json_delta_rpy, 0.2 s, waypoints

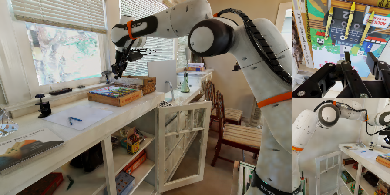R 794 -110 168, 39 -6 -92, -15 98 -13, 34. Camera 125 526 294, 56 -78 -29, -82 -57 -2

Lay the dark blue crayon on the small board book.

{"arm": {"position": {"x": -10.0, "y": 32.1, "z": -3.8}, "rotation": {"roll": -0.3, "pitch": 2.9, "yaw": -2.5}, "grip": 0.39}}
